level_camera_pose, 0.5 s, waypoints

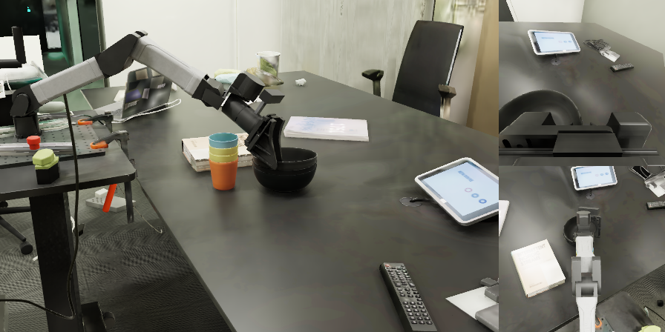R 66 461 1206, 73 50 -46, -41 -21 -89, 35. Camera 556, 0 36 93, 100 0 0
R516615552573550454459479411035

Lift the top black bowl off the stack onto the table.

R516615552573551454459479411035
